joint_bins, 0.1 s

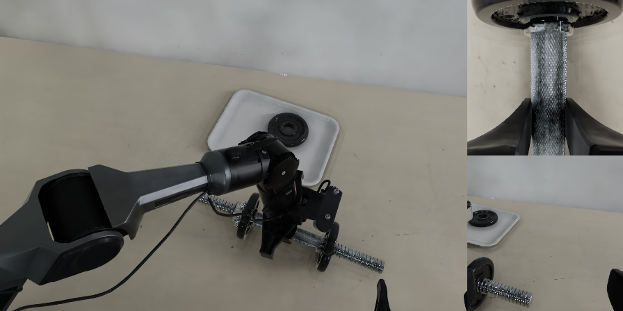R joints 3 0 2 0 18 -4, 181 -298 190, 96 2 -27, 5 -99 9, 106. L joints -50 135 -109 -13 59 59, 296 -118 52, -6 -24 -97, -97 22 0, 25. Camera 20 -66 724, 53 10 -84, 18 -98 0

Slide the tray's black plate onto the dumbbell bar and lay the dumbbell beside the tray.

128 128 128 128 128 128 255 128 128 128 127 128 128 0
